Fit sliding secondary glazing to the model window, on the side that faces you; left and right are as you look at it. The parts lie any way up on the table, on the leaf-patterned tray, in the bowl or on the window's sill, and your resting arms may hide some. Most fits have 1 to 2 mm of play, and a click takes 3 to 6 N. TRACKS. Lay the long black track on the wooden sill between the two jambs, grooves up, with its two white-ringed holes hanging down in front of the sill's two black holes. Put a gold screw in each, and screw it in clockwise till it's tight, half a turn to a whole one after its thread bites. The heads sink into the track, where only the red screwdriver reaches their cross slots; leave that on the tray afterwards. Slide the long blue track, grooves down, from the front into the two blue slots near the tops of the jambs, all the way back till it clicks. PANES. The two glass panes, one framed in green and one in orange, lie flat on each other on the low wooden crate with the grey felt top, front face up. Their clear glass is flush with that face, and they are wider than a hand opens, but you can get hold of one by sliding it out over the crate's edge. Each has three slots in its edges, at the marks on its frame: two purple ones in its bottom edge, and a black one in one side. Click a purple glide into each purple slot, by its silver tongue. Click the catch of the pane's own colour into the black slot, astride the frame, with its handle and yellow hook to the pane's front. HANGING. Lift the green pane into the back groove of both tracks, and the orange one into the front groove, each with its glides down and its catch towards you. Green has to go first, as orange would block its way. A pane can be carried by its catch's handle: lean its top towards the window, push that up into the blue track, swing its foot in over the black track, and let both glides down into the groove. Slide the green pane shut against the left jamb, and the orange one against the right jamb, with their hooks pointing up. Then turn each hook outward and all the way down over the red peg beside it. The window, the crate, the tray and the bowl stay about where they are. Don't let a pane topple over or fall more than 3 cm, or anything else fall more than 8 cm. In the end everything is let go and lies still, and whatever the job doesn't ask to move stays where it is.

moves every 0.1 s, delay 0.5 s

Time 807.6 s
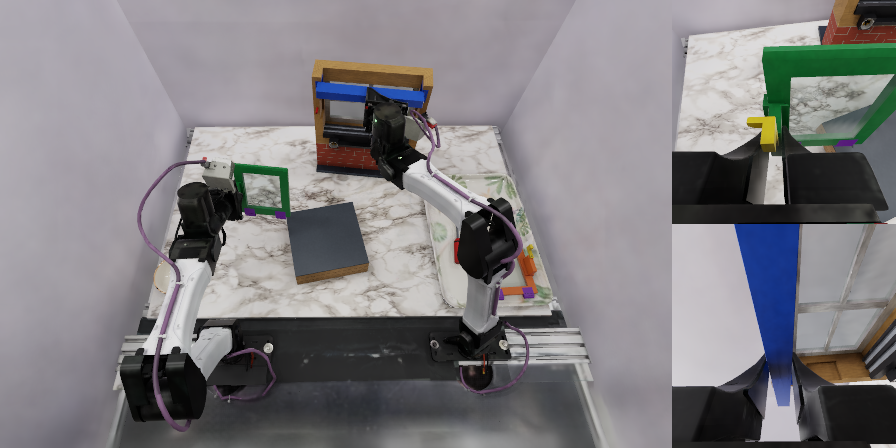C560 R525655435511506599497600495021 L440685379514533593599499485012

R504481491
R502495495
R497513502497500499490
R495525506494500497490
R495525507494500497490
R496524507495500497490
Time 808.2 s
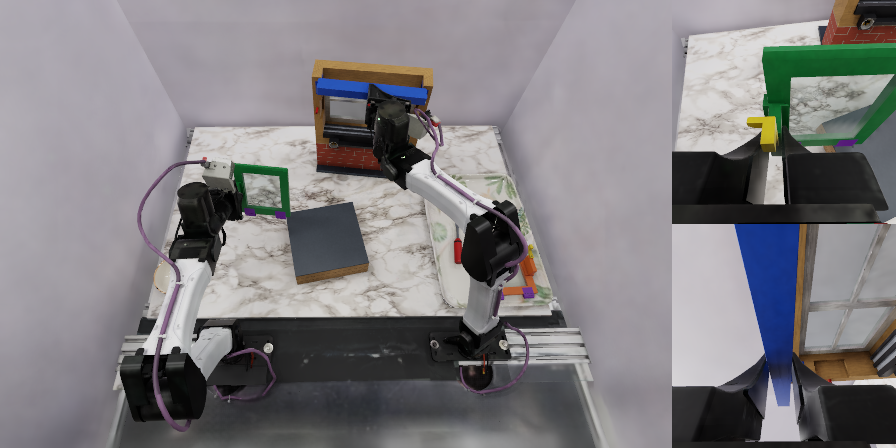C560 R527648432511502599495600498021 L440685379514533593599499485012

R496522507495500498490
R497520506496500498490
R498512503
R500502500
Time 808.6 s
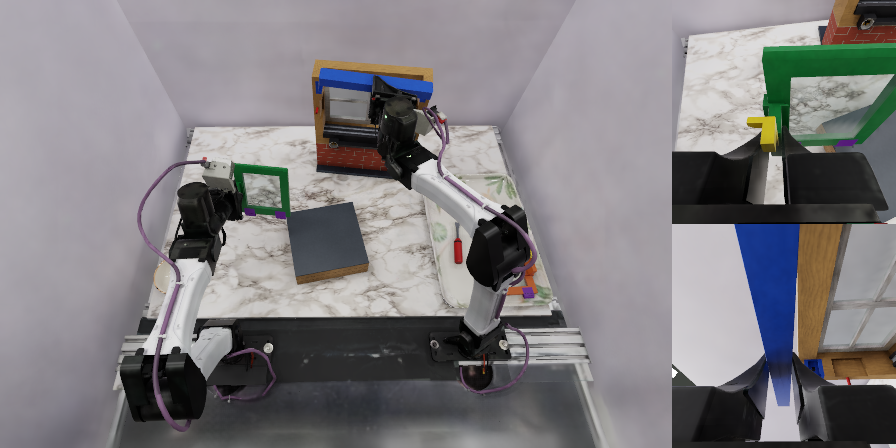C560 R528643430511499599493600502021 L440685379514533593599499485012

R500495499
R501493499
R501493499
R501493499
